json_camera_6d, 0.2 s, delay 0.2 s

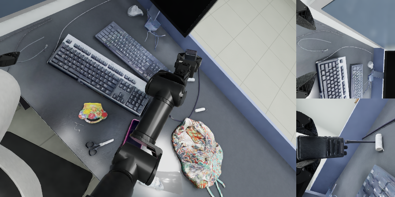R 201 -202 935, 33 -55 77, -94 -26 22, 51. L -460 -182 658, 22 -39 89, 79 61 8, 92. Camera 848, 35 -33 -88
{"right": {"position": [0.201, -0.202, 0.935], "rotation": [-0.078, 0.795, 0.601, -0.941, -0.258, 0.219], "gripper": 0.051}, "left": {"position": [-0.460, -0.182, 0.658], "rotation": [0.578, -0.687, -0.441, 0.787, 0.613, 0.077], "gripper": 0.092}}

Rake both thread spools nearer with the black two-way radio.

{"right": {"position": [0.203, -0.185, 0.929], "rotation": [-0.092, 0.802, 0.590, -0.942, -0.263, 0.211], "gripper": 0.010}, "left": {"position": [-0.460, -0.182, 0.658], "rotation": [0.578, -0.687, -0.441, 0.787, 0.613, 0.077], "gripper": 0.092}}
